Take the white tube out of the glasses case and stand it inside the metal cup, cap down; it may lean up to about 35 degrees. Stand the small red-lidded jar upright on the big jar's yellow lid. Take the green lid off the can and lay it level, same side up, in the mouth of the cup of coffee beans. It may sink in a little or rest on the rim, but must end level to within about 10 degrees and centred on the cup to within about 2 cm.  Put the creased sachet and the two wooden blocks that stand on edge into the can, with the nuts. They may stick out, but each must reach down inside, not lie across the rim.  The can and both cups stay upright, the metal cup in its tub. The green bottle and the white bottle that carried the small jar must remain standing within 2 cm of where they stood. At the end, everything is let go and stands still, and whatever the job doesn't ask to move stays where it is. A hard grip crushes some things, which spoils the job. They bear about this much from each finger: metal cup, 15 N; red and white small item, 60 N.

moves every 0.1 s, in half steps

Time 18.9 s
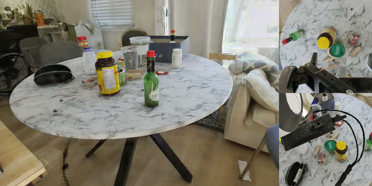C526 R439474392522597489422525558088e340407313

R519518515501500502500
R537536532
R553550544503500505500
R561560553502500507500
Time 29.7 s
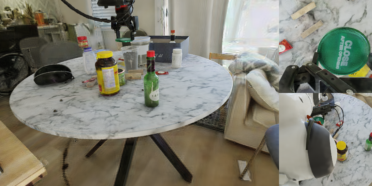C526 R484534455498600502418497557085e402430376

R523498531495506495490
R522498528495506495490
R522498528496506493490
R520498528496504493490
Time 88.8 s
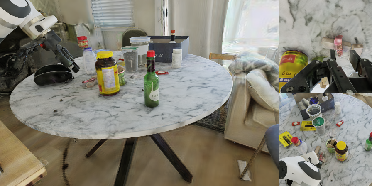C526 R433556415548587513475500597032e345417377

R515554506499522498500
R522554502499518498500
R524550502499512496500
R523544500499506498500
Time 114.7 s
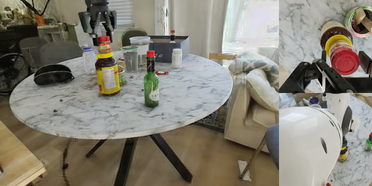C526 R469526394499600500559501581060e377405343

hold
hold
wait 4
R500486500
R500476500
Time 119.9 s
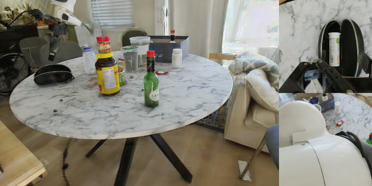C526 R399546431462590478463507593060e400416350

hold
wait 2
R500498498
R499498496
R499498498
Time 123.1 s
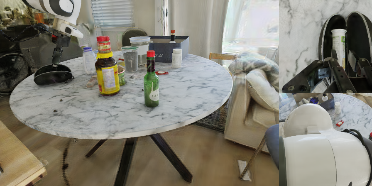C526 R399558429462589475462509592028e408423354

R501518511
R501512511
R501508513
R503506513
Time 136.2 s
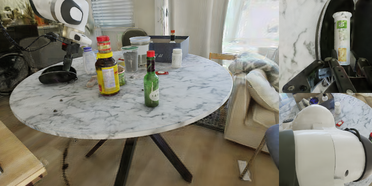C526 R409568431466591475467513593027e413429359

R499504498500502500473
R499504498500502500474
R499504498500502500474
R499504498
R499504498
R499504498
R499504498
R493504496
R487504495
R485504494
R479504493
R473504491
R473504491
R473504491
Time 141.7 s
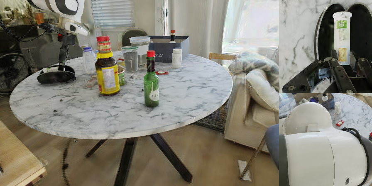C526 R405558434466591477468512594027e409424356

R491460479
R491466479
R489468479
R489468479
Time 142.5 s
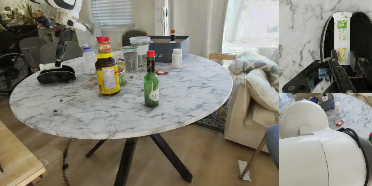C526 R404553432466591475468514594027e405421355

hold
R500504502
R499504504
R501504504
R501504504
R501504504
R501504504
R499504506
R499504506
R499492506
R498482508
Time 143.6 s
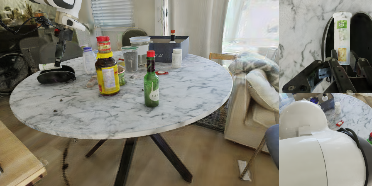C526 R404553431466590475468514594027e405420354

R503460513502498499490
R507442514
R531416524503492488490
R552398530505488481490
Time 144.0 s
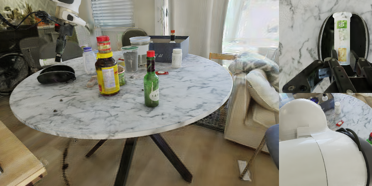C526 R406546435467591477466511594027e403419353

R578392541508484475490
R593392547509480471490e463474492
R596410543509480471490e478486496
R597430539509480471490
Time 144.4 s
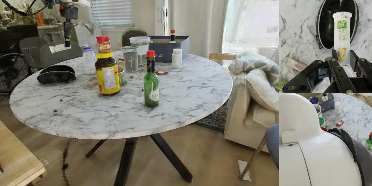C526 R418532443479596482460509591027e398416353

R592446536509480473490
R592456536508480475490
R591458540508480475490
R594462545511480474490
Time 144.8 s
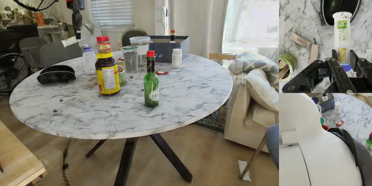C526 R429526448489598485454508589027e398415352

R595466549513480474490
R593472555515480475490
R592476559516478477490e534522505
R593478563518478478490e540526504
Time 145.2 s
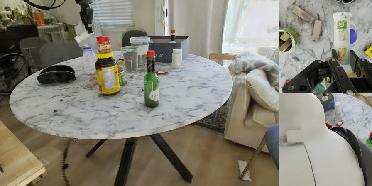C526 R442521452501600491448508585027e399416352

R593480565520478478490
R595480566520478480490
R595480564520478480490
R597480564520478480490
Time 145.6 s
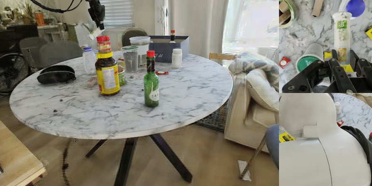C526 R457518460512599502440506580027e405420352

R595480566520478478490
R594480568521476481490
R594482569521476481490e549544509
R593482571521476481490
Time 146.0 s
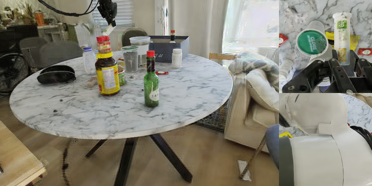C526 R470516466519597513433503574027e410424352

R593482573521478481490
R595484574521478483490
R595484574521478483490
R594484578521478483490
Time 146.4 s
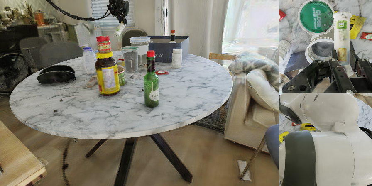C526 R484515473523594524427501568027e416430353

R593484580519480484490
R587486578519480484490
R567486569514484487490
R558488564511488488490
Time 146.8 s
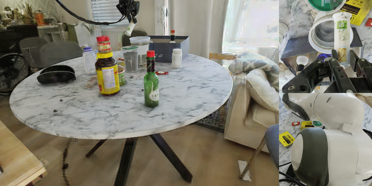C526 R495515478524592532423499563027e422437355

R551486560509490488490
R547482559507492487490
R544482555505492489490e515548537
R537482549505492489490e514544535
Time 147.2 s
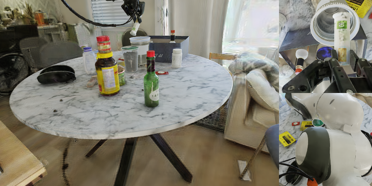C526 R501515483525590535421498562027e424443358

R532484543502494490490
R525484539502494492490
R521482538502494492490
R519480538502494492490
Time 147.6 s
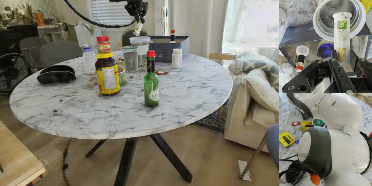C526 R505515485525590536421498561027e426446360

R520478536502494492490
R514478533500496492490
R509480529500496492490
R505480528500496492490
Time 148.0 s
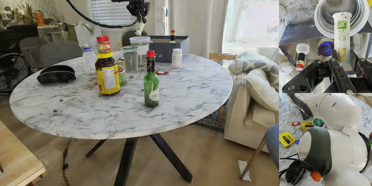C526 R507515486525589537420497561027e426449361

R502480525500496492490
R502478523500496492490
R502478523500496492490
R498480522500496494490
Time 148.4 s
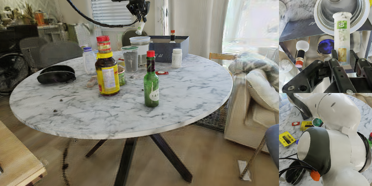C526 R507514488527589538420499560027e426449362

R498488514
R500494508
hold
hold
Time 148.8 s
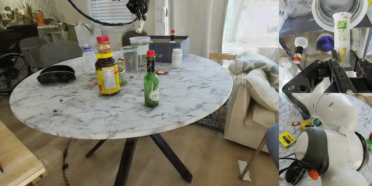C526 R507512489528588538419500559027e426450364

hold
hold
hold
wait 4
R493524488508500494490
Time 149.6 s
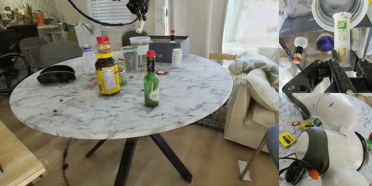C526 R507513489528588538419500559027e426450363

R487548480516500487490
R483574477525502484490
R481592470527502482490
R478596472519504488490
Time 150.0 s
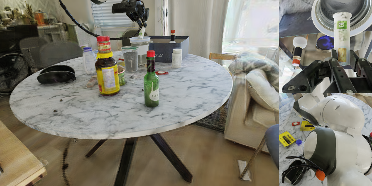C526 R508520489534582546418501558027e428450359

R477584476511504497490
R482564483506504500490
R488546491506504501490
R493538494504504501490
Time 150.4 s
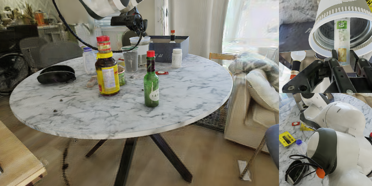C526 R505533486536580548418502558027e429452357

R495530497504504501490
R497526497506504501490
R498524500506504500490
R500524498506504500490
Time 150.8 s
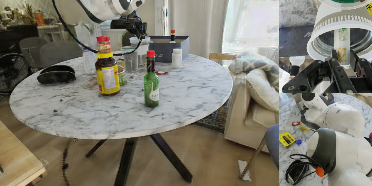C526 R505536486536580548418502558027e430453358

R500526498506504501490e506512500
R500526498506504501490
R502524500506504501490
R502516500508504502490
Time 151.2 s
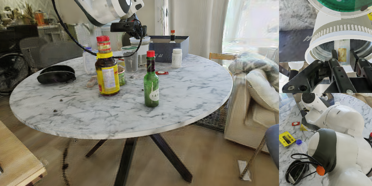C526 R504540486536580548418502557027e430455358

R504510501508504502490
R506504500508504500490
R506502500506504500490
R506502500506504500490
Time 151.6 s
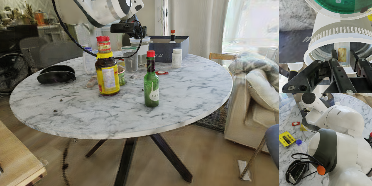C526 R504540486536580548418502557027e430455358

R506502500506504501490
R504504499506504501490
hold
hold
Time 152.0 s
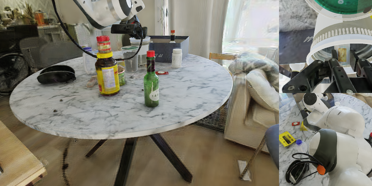C526 R505541486536579550419500559027e431455358

hold
hold
hold
hold
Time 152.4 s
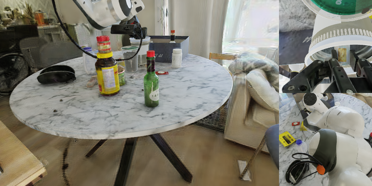C526 R505541486536579550419499559027e431456358

hold
hold
R500498498498500500514
R500496498498500500508
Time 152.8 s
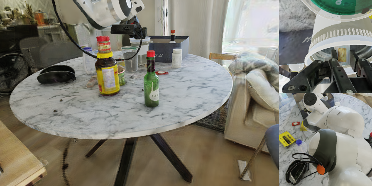C526 R505541486536579550419500559030e431455358

R498470491498500500508
R493444486
R488418481
R482406473
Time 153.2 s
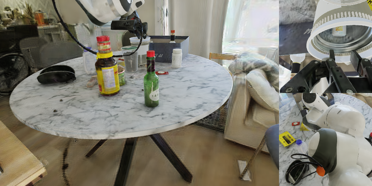C526 R506533487538577552419500559035e430453357

R477404467485500511500
R474408466472500520500
R472406472462496525500
R472404480460494529500
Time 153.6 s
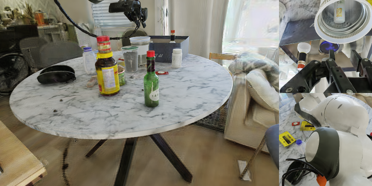C526 R505518484534584542421501562035e427446355

R476432490472494522500
R480466497483492516500
R482496499491492510500
R482512497493492511500
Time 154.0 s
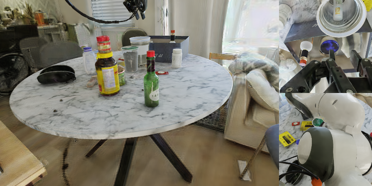C526 R504510483530589535421502562035e425444358

R484512498496492509500
R484510498496492509500
R487506501496494507500
R491502504499496504500
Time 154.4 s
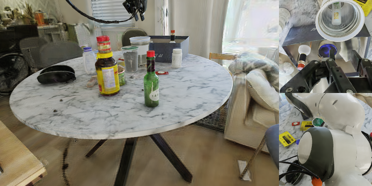C526 R503512482526590534420501560035e425444358

R495500505
R497500503
hold
hold
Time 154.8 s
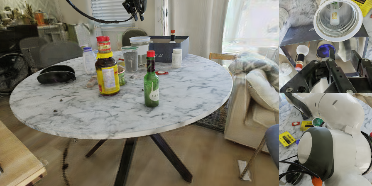C526 R503512483525591534419500559035e425445358

hold
hold
hold
hold
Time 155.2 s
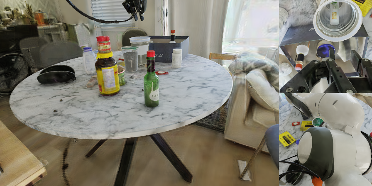C526 R503512483525591534419500559035e425445358

hold
hold
hold
hold
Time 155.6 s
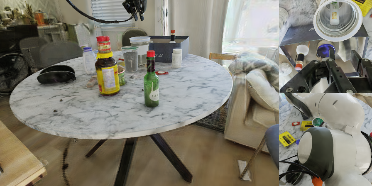C526 R503512483525591534419500559035e425445358

hold
hold
hold
hold
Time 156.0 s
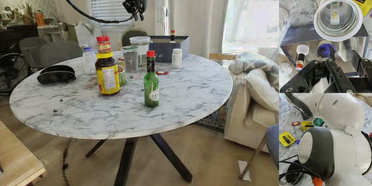C526 R503512483525590534419500559035e425445358

done
